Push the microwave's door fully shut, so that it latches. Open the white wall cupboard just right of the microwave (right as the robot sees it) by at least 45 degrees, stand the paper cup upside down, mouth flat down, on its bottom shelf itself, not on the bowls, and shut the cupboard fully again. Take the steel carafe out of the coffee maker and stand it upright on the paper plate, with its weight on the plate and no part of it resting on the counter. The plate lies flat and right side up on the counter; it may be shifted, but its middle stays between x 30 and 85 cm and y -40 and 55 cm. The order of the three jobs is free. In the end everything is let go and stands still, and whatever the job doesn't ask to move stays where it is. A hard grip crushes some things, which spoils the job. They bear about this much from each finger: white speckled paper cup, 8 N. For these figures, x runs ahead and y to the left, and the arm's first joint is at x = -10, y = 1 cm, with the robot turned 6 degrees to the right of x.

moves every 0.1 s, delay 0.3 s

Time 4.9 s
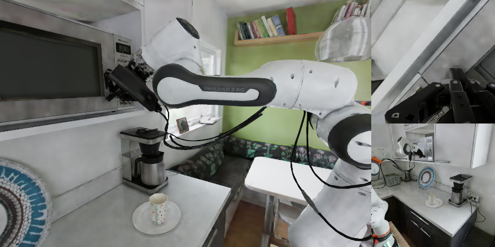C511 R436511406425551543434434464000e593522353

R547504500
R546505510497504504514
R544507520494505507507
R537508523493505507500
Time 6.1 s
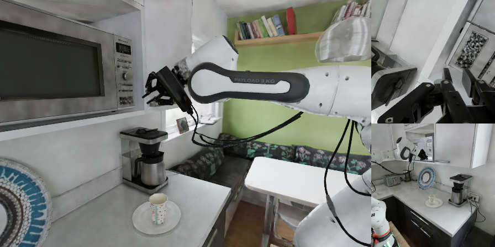C511 R464513425423548543442419486020e610524343

R525505531487507511505
R519503521490505509500
R516503516491504508508
R513502512492503507508
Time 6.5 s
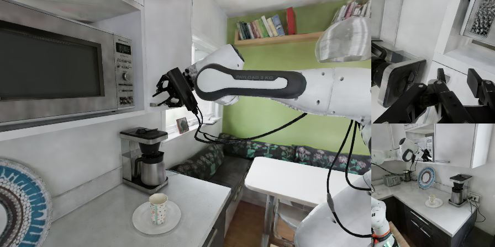C511 R472515438423546544450414501031e611523344

R512501512493503507505
R511501511494503506500
R509501509494503506500
R507500506495502505500
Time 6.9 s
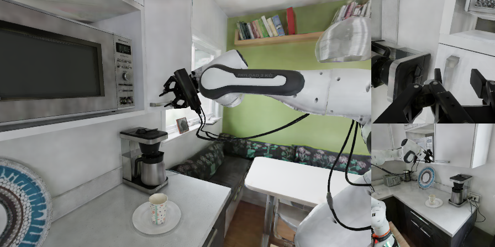C511 R477516445422544544456411511039e613523345

R506500505495502505500
R505500504495502505500
R505500505495501505500
R505500504496501504500
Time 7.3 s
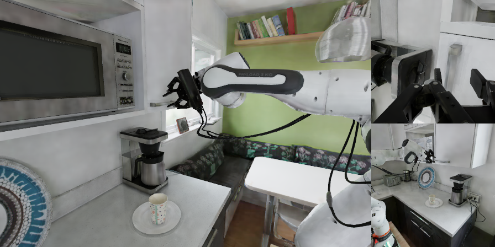C511 R479517449422544545458410515039e613523346

R503500503497501504500
R501500500498500503500
R500500498498500503500
R500499498498500503500
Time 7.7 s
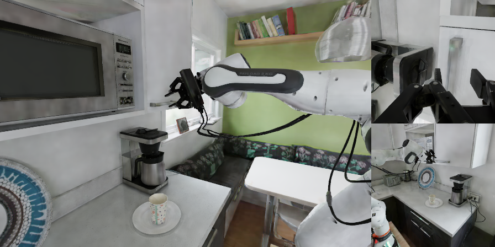C511 R481517451422543545461410519039e613523346

R500499498498500503500
R500499498498500503500
R500499498
hold
hold
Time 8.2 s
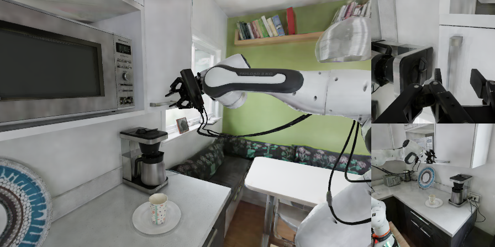C511 R481517451422543545462410520039e614523346

hold
hold
R492504504
R485507508
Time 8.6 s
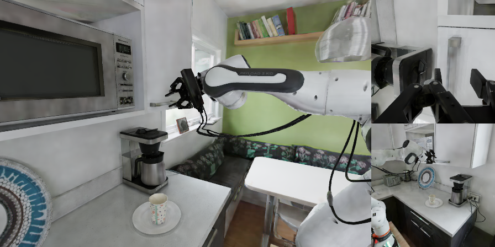C511 R481517451421542544464409521039e614523347

R480509511
R479509512
R479507511
R480503510
R481500509
R482498508
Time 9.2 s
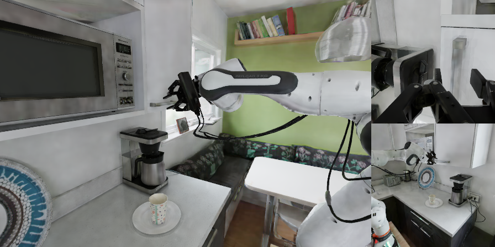C511 R478520453421542545464409521039e612522349

R483498508
R484498508
R485498508
R486498508
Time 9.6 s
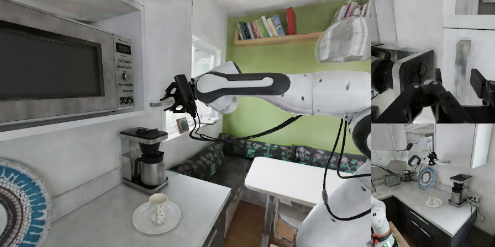C511 R475522454421542544464409521039e610522351

R488497507
R490496506
R491496505
R492495504
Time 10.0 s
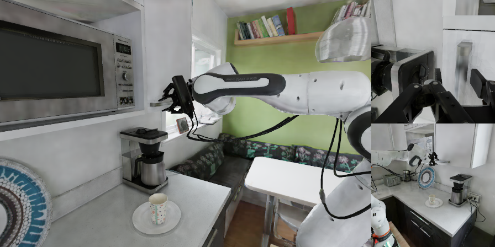C511 R473522455421542544464409521039e608521353

R493496504
R496498505
R499500505
R501501504
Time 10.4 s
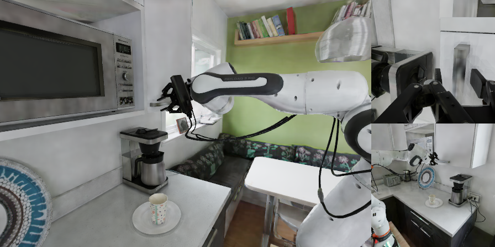C511 R471521455420542544464409521039e607521354

R502501502
R502500500
R502500499
R502500498
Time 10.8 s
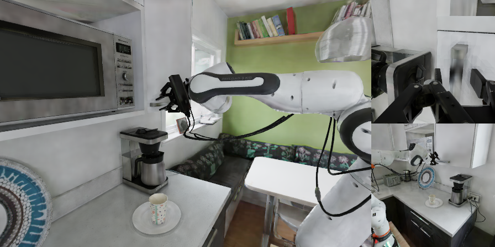C511 R470521457421542544464409521039e606521355

R502500498
R502500498
R502500499
R502500499
R502501499
R502501499500500499461
R502501499500500499461
R501502499500500499465
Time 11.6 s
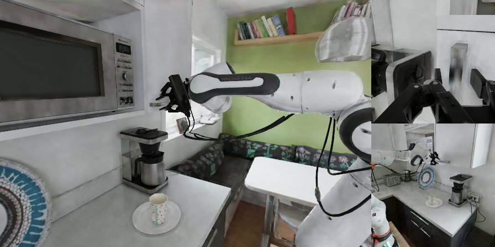C511 R470521457421542545464409521039e606521355

R501502499499500499475
R500500499500500500484
R500500499500500500484
R500500499500500500484
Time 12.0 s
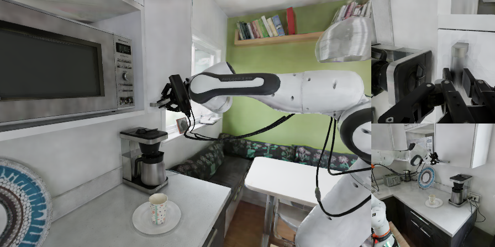C511 R470521457421542545463409520017e606521354

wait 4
R506500496500497500490
R513500493500494500490
R527500488500489500490
R539500484500484500490
R534500486500486501490
R539500487500485501490
R541500488500484502490
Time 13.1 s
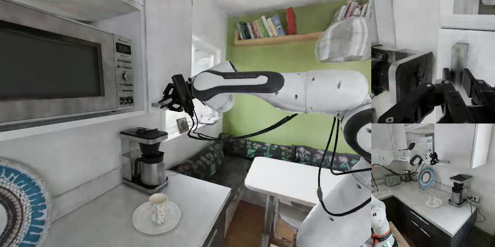C511 R473521456420543541461410519017e609521354

R540500489500484503490
R543500490500483503490
R546500492500482503490
R541500493500483503490
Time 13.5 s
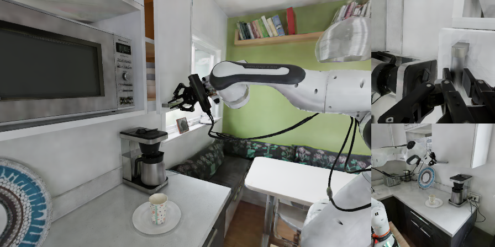C511 R485521452416545530458410514017e619523352

R542500496499482504490
R542500497499481504490
R537500498499482504490
R537500501499481504490
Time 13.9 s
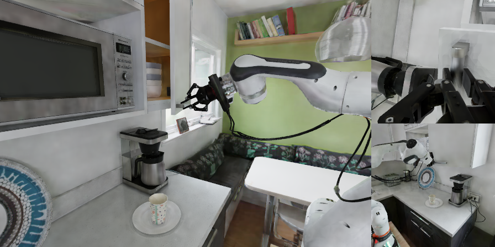C511 R499521450412546516455411507017e628525351

R537500502499481504490
R532500502498481504490
R533500504498481504490
R534500506498480503490
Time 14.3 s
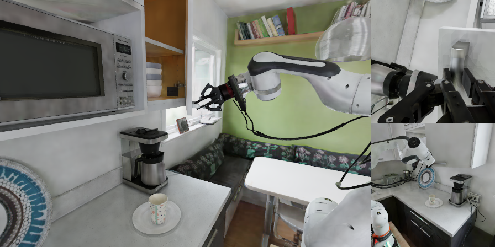C511 R513521450411545502455411500017e635527353

R529500505499480503490
R530500507499479502490
R531500509499478501490
R529500508499479501490
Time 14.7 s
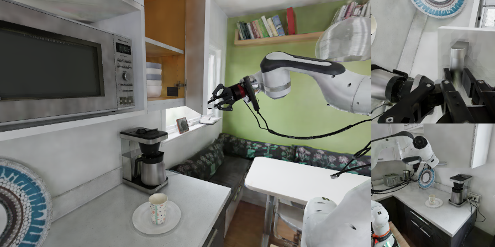C511 R528521453411543487457410494017e638528359

R530500511500478501490
R531500513500478501490
R529500512500479501490
R525500511500480501490
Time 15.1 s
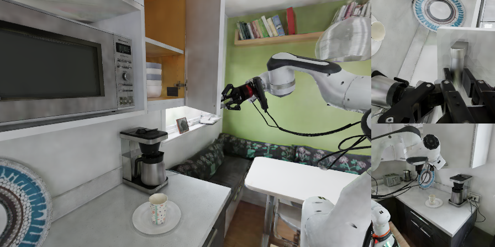C511 R538521457413543475459410489017e637527367

R523500511501481500490
R513500505501485500490
R505500500502489499490
R499500495502492499518
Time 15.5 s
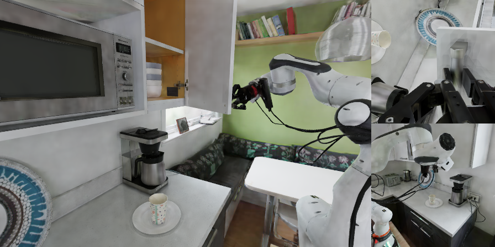C511 R548521463418541461462409484017e632526379

R496500493502494500518
R495500493502494500517
R493498499503497501509
R491497503504499501500
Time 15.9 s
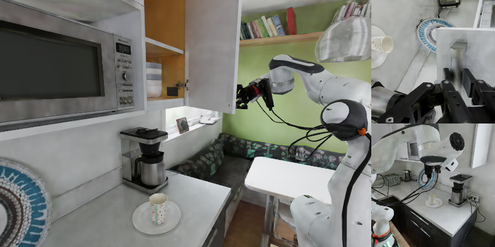C511 R552521464421541454463409482021e629527386

R491496503503500502500
R494496503
R497498502
R500499502
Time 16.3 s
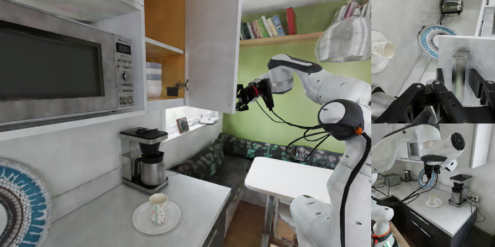C511 R552522463423543452463410479035e628526386

hold
hold
R508495505
R515491509
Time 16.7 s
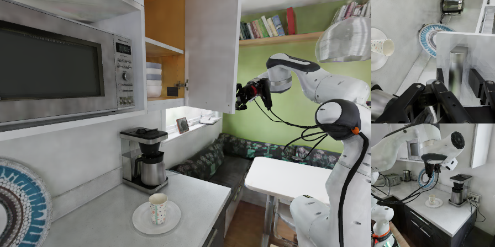C511 R550521463423543453463410478035e626526386

R514491508
R516490506
R515490505
R515491504
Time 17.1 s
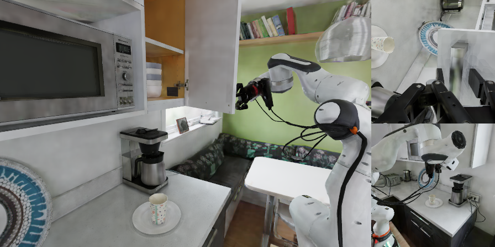C511 R553521466422543454464410478035e626526388

R515492504498498498500
R514495503498498497500
R512498502498499497500
R511499502498499497500
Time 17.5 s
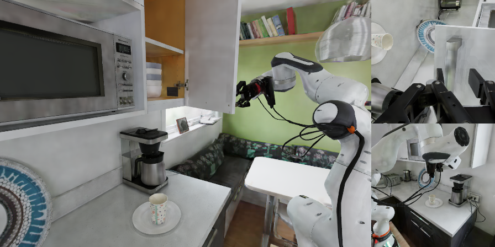C511 R556517468421541454466409477035e628528391

R512500502498499497500
R512499503498499497500
R512499503498499497500
R510501501498499497500
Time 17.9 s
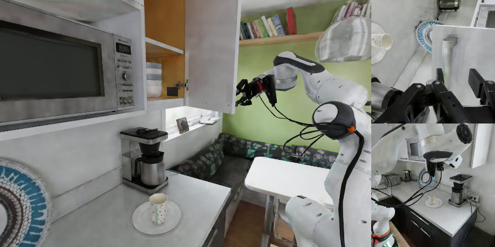C511 R558516469421541454466409477035e629529394

R508502500498499497500
R506503500498499497500
R505504500498499497500
R505504499498499497500
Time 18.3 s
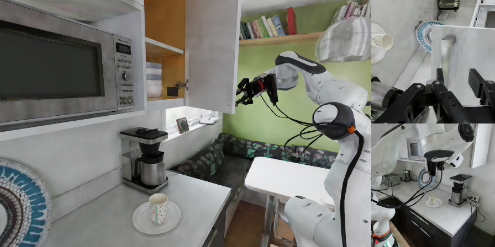C511 R560514470421541454466409477035e630531396

R505505499498499497500
R504503499
R503501499
hold
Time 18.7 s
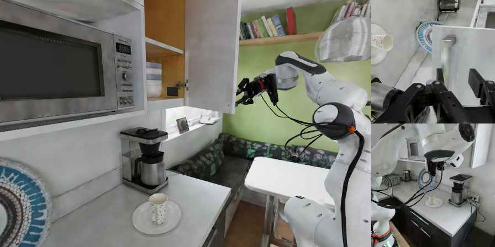C511 R561515470422541453465409478035e631531397

hold
hold
hold
hold
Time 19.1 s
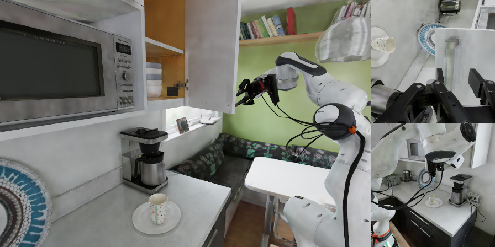C511 R562516470423542452464409479035e632532398

hold
hold
hold
hold
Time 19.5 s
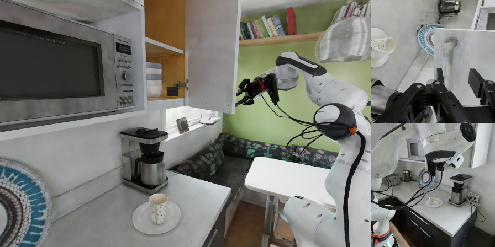C511 R562515470423542452464409479035e632532398

R500516501504498501500
R500531501507494503500
R500544501510491505500
R499539501508492506500
R497541500509492507500
R496544500510492508500
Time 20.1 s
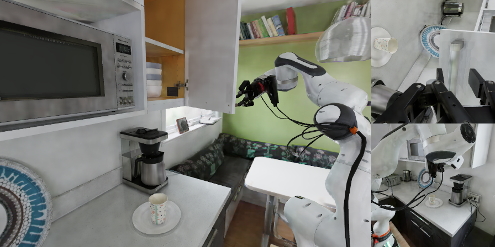C511 R562521470425544451465410473035e633532397

R495549500512491508500
R495540500509493506500
R491540497510493507500
R487542495511492508500
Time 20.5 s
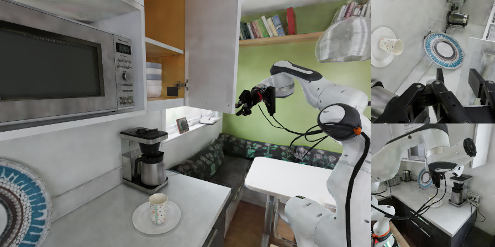C511 R562532469428545447473412462035e635533396

R485547493512491508500
R488539495509493507500
R487540493510492507500
R487542493511492508500
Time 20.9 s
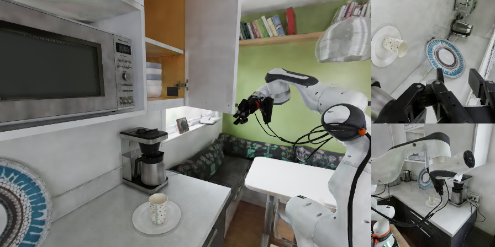C511 R560542468430546445480414453035e636533395

R485546491512491508500
R488538493509493507500
R488540492509492507500
R487542492511492508500
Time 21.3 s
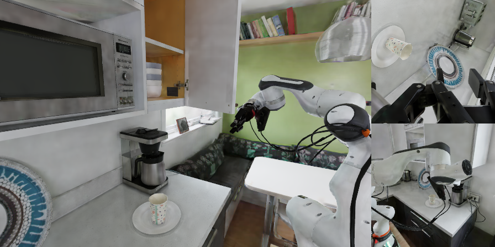C511 R556553465433548443489418443035e638533394

R486547490512491509500
R489538491509493508500
R488540491509492508500
R488542491510492508500
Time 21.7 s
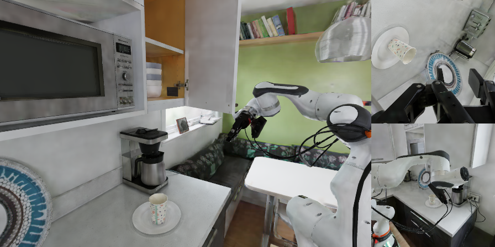C511 R552563463437551442499424435035e639533394

R486547490512490508500
R488539491509492507500
R486540490509492508500
R485542491510491508500
